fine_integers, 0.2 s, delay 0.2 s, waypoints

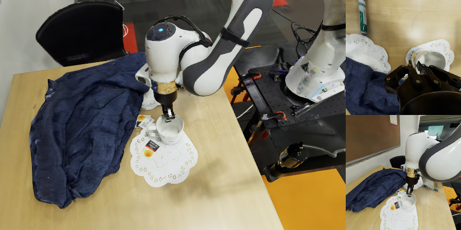R 565 24 70, -1 7 -100, 0 100 7, 22. Camera 643 422 731, -13 -51 -85, -97 24 0
56450,2429,7013,62,-31329,-1075,2170

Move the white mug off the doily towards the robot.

56357,2391,7036,86,-31339,-1057,8
